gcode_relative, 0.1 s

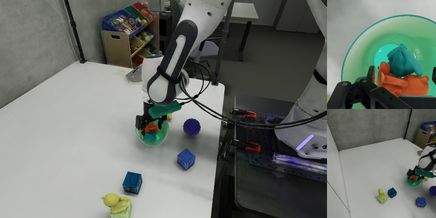R 557 52 61, 1 17 -99, 61 78 14, 85. Camera 347 554 663, 22 -73 -65, -96 -29 0

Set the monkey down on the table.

G91 G1 X-0.5 Y0.0 Z0.0 A0.0 B0.0 C0.0 S85.3
